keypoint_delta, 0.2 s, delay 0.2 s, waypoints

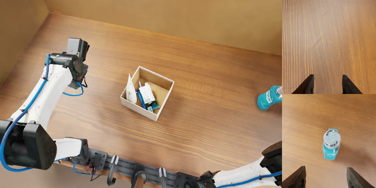R 580 605 270, 0 79 61, 100 -1 0, 47. L -280 662 381, -36 87 33, 37 -19 91, 34. Camera 832, 0 91 42, 100 0 0

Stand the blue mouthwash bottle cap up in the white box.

R513502497489493504498496506 L500500500502499504499501496
